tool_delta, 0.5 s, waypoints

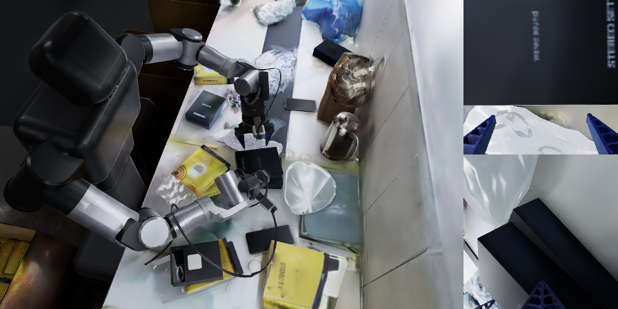R 112 1063 580, 43 75 51, -66 65 -39, 0. L 95 1059 739, 11 91 -40, -99 5 -14, 88. Camera 1159, 0 84 55, 100 0 0

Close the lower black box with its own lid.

R493506513500499501500 L504502511500500500501
